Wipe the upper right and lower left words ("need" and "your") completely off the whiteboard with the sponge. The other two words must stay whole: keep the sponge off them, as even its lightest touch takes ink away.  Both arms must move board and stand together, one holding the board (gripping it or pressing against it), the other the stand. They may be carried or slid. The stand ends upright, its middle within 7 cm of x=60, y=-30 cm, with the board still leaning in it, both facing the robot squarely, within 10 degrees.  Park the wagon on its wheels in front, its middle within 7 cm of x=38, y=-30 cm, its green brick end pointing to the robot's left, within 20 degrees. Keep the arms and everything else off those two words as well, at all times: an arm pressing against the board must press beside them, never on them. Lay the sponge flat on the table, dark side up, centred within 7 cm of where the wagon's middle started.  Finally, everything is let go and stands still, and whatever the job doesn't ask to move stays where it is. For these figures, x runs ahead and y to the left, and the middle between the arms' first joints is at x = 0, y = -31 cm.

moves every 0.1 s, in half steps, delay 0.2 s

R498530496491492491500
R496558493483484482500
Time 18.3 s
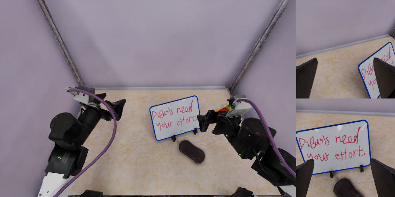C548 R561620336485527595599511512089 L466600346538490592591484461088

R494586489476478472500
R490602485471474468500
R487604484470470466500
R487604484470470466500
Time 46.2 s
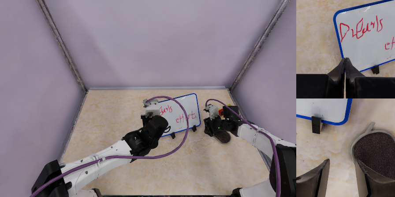C548 R585689355477583550590498543039 L508649352501541591599488505000

R481492511515516503500 L527546499485476501500
R476496506515518503500 L544550506483474502500
R481496503513514502500 L532540501486480503500
R482492510513514502500 L527548495485480506500
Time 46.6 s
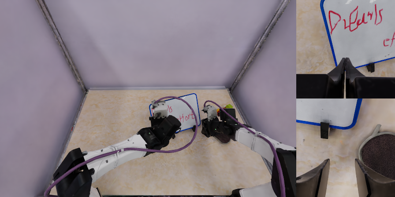C548 R581690354479581555592499538039 L515658354494549587599489513000

R483492511514514501500 L524546494483478507500
R479494507514514501500 L541546500483476507500
R484496504513512502500 L530540497488480507500
R489494506513512502500 L516544491487482509500
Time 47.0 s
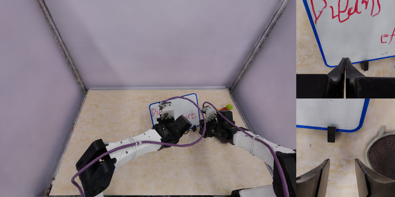C548 R577690354480579558594499533039 L523666355488557581597491521000

R493492508512512500500 L506536490490482510500
R490492508512510500500 L516524496490484508500
R490492508511508499500 L516526496490486508500
R494494506509508500500 L508526489491488509500
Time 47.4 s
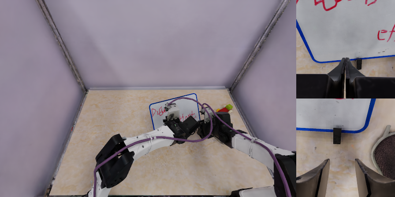C548 R575690354481577561596500530039 L528673356481562576596494528000

R498494505509506500500 L500516488493492508500
R497494504509506500500 L500512487495492507500
R496494505509506500500 L502508487495494507500
R493494504508504498500 L506510490494494506500
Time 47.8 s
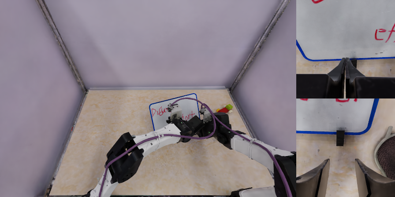C548 R574690354482576562596501527039 L530677356477565573595497532000

R493494504508504498500 L508514489495496507500
R495496503508506498500 L505516488493496508500
R497496504508506498500 L504512486495496507500
R500496504508504498500 L501506486496498505500
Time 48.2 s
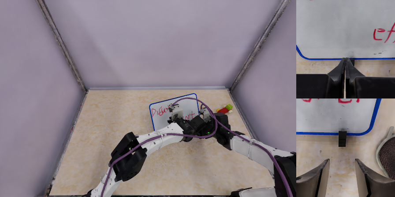C548 R573690354482575563596501527039 L532679356475566571594498535000

R501496506508504498500 L497500486496498505500
R500494504508502498500 L495498487
R502496504506502499500 L496496489
R502496504 L496498489
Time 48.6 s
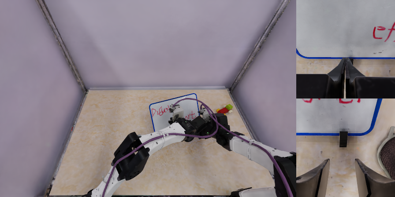C548 R573690354483575564597500525039 L532680356474567570593499536000

R500496504 L497498490
R499498503 L498502492
L498502496
hold
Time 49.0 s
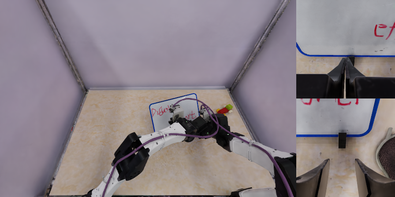C548 R573689355484573566597499525039 L532680354473567569593501536000

hold
L499498503
L500496504
L500498504
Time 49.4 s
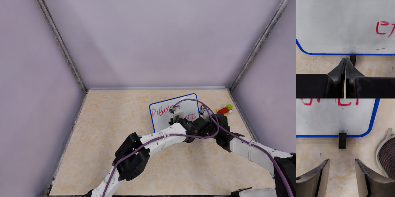C548 R573689355484573566597499525039 L532680354473567569593501536000

L499498503
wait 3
R497514511 L502510517503500501506
R494526522 L504518528
R492534527 L506524536
R490540528 L504524537503502501500
R491528530 L501516536
R492516532 L497508536
R492510532 L495510532
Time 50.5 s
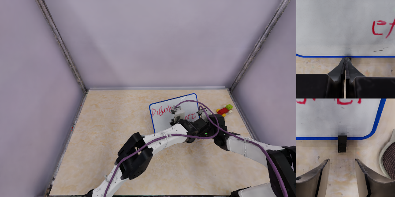C548 R572695356484575565597499525039 L534684356474567570594501535000

R493508533 L496514530
R492504532 L496516525
R491504534 L496512523
R493504533 L496506523
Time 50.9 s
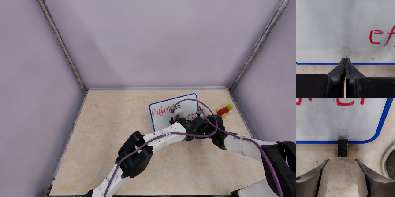C548 R572697358484575565597499525039 L534686359473566570594501535000

R493502529 L497500520
R495500523 L498498517
R495498521 L497498515
R495496521 L498500513
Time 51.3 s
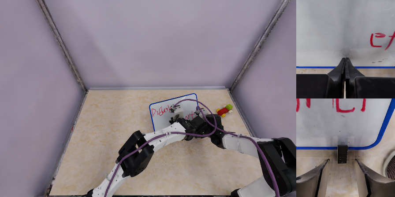C548 R571698360484574565597500525039 L534687361473566570594501535000

R497498520504502500495 L496500514
R498498517502502499495 L497500511
R500500509502502499491 L499500507
R500500504500500500491
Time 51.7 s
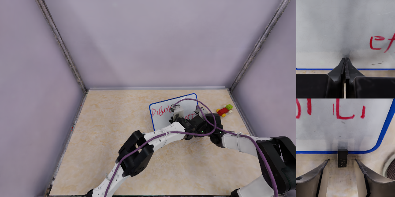C548 R571698362484573566597499525034 L533687362473566570594501535000

R502502499500500500491 L504502498
R501502497500500500491 L503502496
R501502497500500500491 L503502496
R501502497500500500491 L500504496
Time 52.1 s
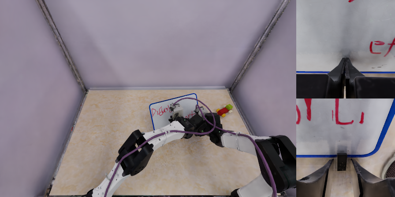C548 R571697362484573567597499524023 L533686363473566571594501535000

R501504497497500499491 L500502496
R501504497497500499492 L500502496
R503504496497500499493 L498502496
R503504496497500499495
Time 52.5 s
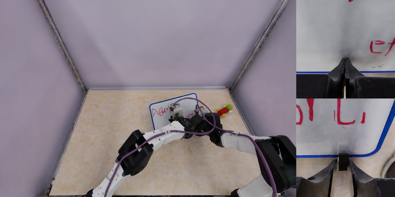C548 R570697363484573567597499524016 L534687363474566570594500535000

R501504497499500498495
R501504497499500498506
R503504496
R501504497
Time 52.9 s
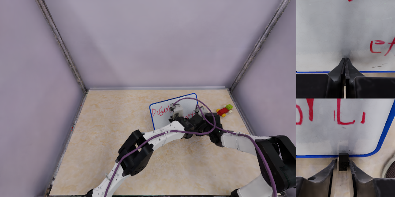C548 R570697363484573567597499524016 L534687363474566570594500535000

R501504497
R501504497
R501504497
R501504497
R503504496
R501502497
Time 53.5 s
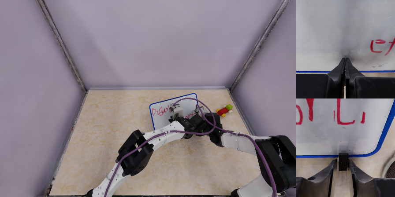C548 R570697363484573567597500524016 L534687362474566570594501535000

R503504496
R501504497
R503504496
R501502497
R503500501 L506506511501502497500
R504498503500502500500 L513514520503504494500
R500496512500506500500 L499510528503508494500
R493494520500508500500 L484504534504510495500
R481492531500510500500 L470496549503510496500
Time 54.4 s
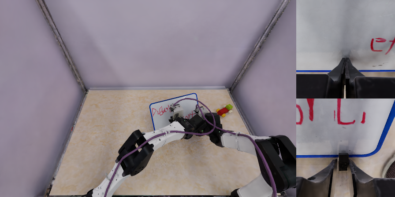C548 R571697363485572567597500523016 L535688363476566571594499533000

R469490540500512500500 L461486567504510495500
R460492544498512501500 L456478581506512494500
R454494546498512501500 L452478583505512497500
R453496544496514502500 L454476582505514497500
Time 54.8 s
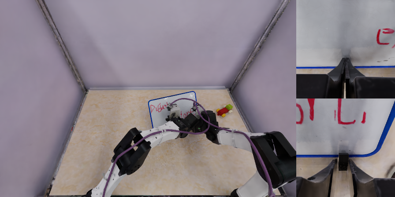C548 R566697368488572568598498519016 L529690368479567571596500529000

R452496542496514502500 L456474581506516499500
R452498542494514501500 L456472579504516500500
R451498543494514501500 L455468577504516500500
R452498542494514501500 L469472581507518496500
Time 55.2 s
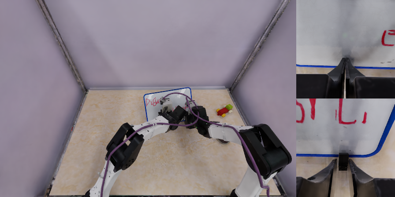C548 R558696376492572569599498514016 L519690378481567571597501525000

R451498540494514501500 L484478584509520495500
R455496538495514503500 L477474579508520493500
R457496537496512502500 L463470575507518496500
R467496527496510502500 L467472561505514497500
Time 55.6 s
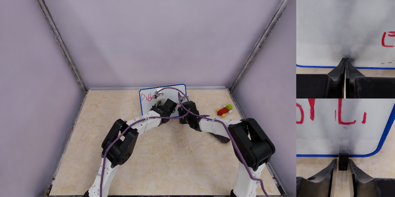C548 R550696384496573569600498508016 L512690387484568572598502519000

R463496529496510502500 L476474565507514496500
R460496531496512500500 L490476569507516496500
R457498535496512502500 L491478576509516495500
R458500532498510501500 L489482576511514494500
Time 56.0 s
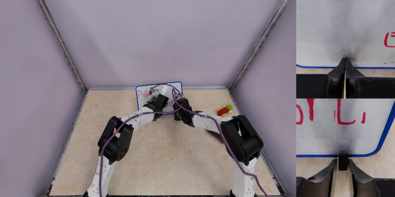C548 R544696389499573568600498504016 L505689394487569571599503515000

R469500526499508503500 L489494563509512495500
R482498517498506501500 L499500548507510496500
R488498511 L500500541507508496500
R490498508 L500500537505506497500
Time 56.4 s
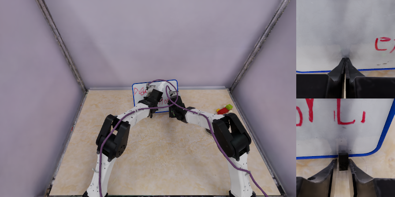C548 R538697394501573568600498501016 L501688401490568573599502512000

R489498506499504503500 L494500535505504497500
R488500507 L490500535505502497500
R489500506 L489500534505502497500
R488500507 L487500534505502497500
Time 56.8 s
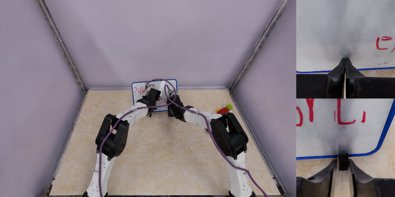C548 R537697395502573568600498500016 L500688402491568572599502510000

R488502507 L487500534505502497500
R491502505 L492500532506502499500
R492502502 L497498529506502499500
R496502500 L503498526506502499500
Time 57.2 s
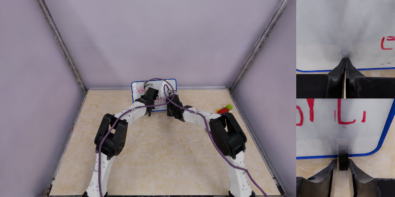C548 R536697396501572569600499499016 L497688403491569572599502511000

R497502499 L505498527508502498500
R496502500 L505498527507502496500
R496502500 L505498527507502496500
R497502499 L505498525505502497500
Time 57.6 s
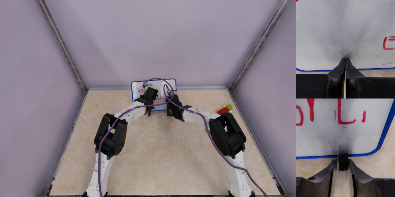C548 R536697397502572569600499499016 L497688404491569572599502510000

R498502496 L503500519
R499502494 L504500511
R499502494 L503502505
R499502494
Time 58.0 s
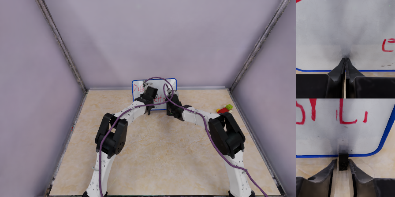C548 R536697397502572569600500498016 L497687406492567574600501510000

R499502494
R499502494
R500502496
R500502496
R500502496
R500502496499498498520 L495484475500500500540
R500502496499498498520 L492466452500500500540
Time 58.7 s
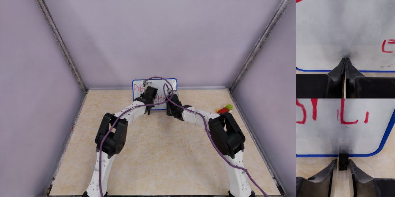C548 R536697397502572569600500498016 L497687407493567574600501509000

R500500500500498500516 L491466446500500500540
R504476495506504506528 L478438435502502499540
R510458485508506507527 L466406434507504496540
R514450479508508507519 L464406433507504496531
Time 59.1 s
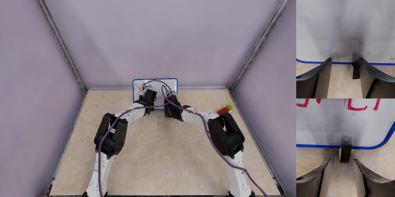C548 R535699394503576565600496501043 L495691402491569572600503510057

R526442481508512510500 L456406437510506497511
R535436490509518509500 L446412443510506497505
R546430497510524510500 L432426434506508499500
R542432506513522511500 L450436450506508499500
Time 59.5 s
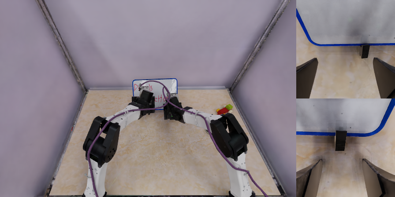C548 R538699388504578563600494501061 L489683393494569572600501508087

R561436517513528511500 L453436451509508500500
R583442523510534510500 L455436447509510500500
R600446525508540510500 L442442431504512500500
R582450521509536509500 L452442446504510500500
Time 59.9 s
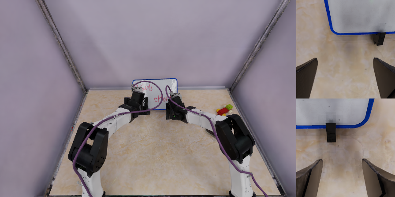C548 R543696387506578562600496495061 L480679386495569572600501506087

R580448520511536508500 L452438446507510501500
R581444519511536508500 L453446439505510502500
R588444520511538508500 L441458421499512503500
R575444520511534508500 L452458437501510502500
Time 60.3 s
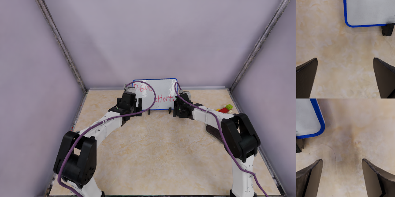C548 R554695388514580558598496482061 L472673380498568573600500503087

R587440525513536507500 L452456437501510502500
R585438526513538507500 L453464430499512503500
R592432530514540508500 L442472415496514505500
R572430531517534507500 L452476428496510505500
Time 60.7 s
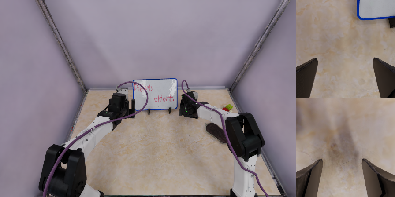C548 R565696388521583552595495469061 L464668375500566575600499501087

R579430532517534507500 L454470429497512504500
R584434529516536505500 L457474426496514502500
R594432531515540506500 L446480413495514503500
R574434530516534505500 L455482426495512503500
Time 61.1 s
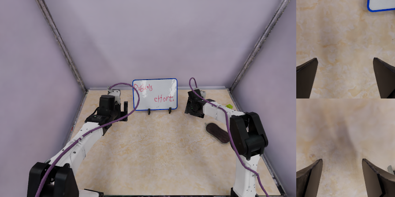C548 R575694389526584548591496458061 L455663368502566575600499498087

R584440529515536503500 L463482429495514503500
R590450523511538503500 L467486427492516502500
R597452522510540501500 L459490420492516502500
R605456525508542502500 L463488424494514501500
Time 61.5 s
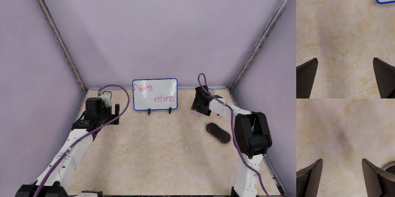C548 R585690391531584545584498447061 L445659361503566575600500496087

R616470521505544502500 L481492433494514501500
R611484515501544502500 L495500441494516501500
R610490510498544501500 L504506452493514499500
R608488509498544501500 L508506461494510501500
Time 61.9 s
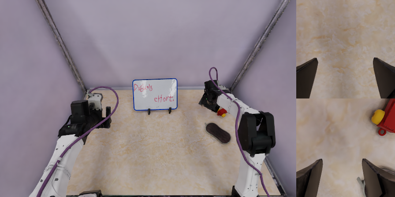C548 R599685394536584540575500433061 L438656355504566575600500495087

R605484509500542500500 L514506467496508500500
R580486504502532499500 L515506469496508500500
R572488502501530497500 L514504472497506499500
R564488501501528497500 L514504472497506499500
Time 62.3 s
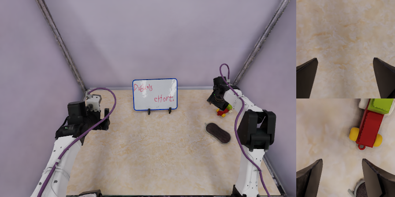C548 R613684396540586532563499422061 L437656354505567574600500493087

R562486509503528496500 L513502474
R563488507503526496500 L509502484
R561488503503526496500 L505506493
R553490501503522496500 L504508498
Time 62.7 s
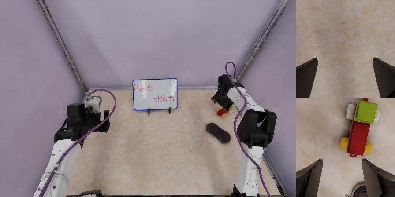C548 R618683396541587527557498418061 L438655350506567574600500491087

R547490502504520495500 L503506501
R542490502504518495500
R543488504504518495500
R545488507506520494500
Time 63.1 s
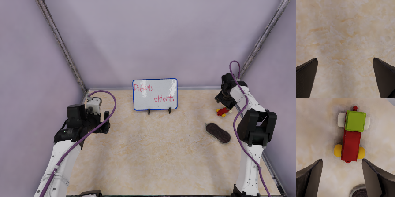C548 R622683396542588523553497415061 L438656350507568573600500491087

R549488505506520494500
R543490504506518494500
R536490503506516494500
R530490504506514494500
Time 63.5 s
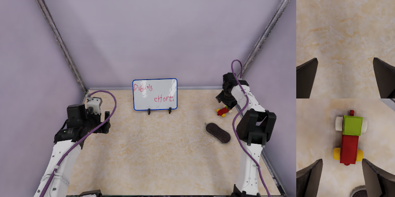C548 R624683396542588521551497414061 L438656350507568573600500491087

R528488505506512494500
R526490506508512493500
R526490506508512493500
R526492506506512494500 L499496503
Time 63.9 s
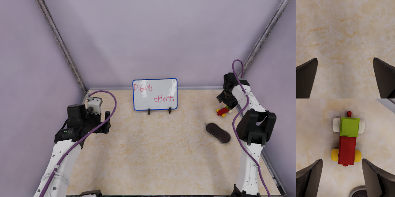C548 R625683396542588521550496413061 L438657350507568573600500491087

R520492507507508496500 L499496503
R511494508505504497500
R503498505 L499496503
R497498504 L499496503
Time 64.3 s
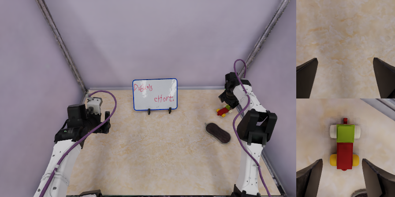C548 R628682396546587520545497411061 L438657350507568573600500491087

R496500502 L499496503
L498496501
L498496501
L498496501
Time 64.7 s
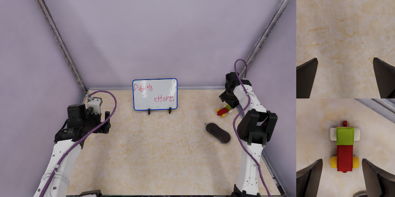C548 R629681397546586521545498411061 L438657350507568573600500491087

L498496501
hold
hold
hold
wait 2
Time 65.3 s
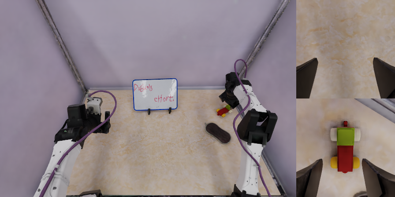C548 R629682397546586521545498411061 L438657350507568573600500491087

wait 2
R504524500500502500500
R511550499
R511572499
R507572505
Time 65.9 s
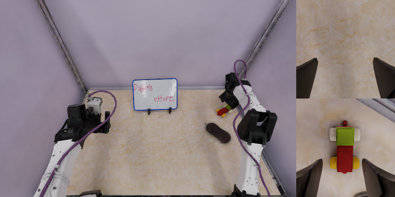C548 R628686396546587519545496411061 L438657350507568573600500491087

R508538514509502500500
R507518521511502499500
R506512519511502499500
R505510513506502499500
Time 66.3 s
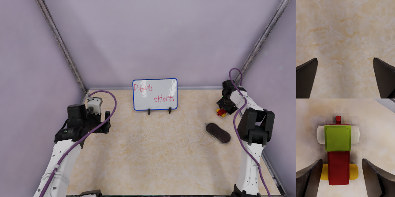C548 R629695395546587518544495410061 L438657350507568573600500491087

R503512505
R503504505
R503504505
R502504504
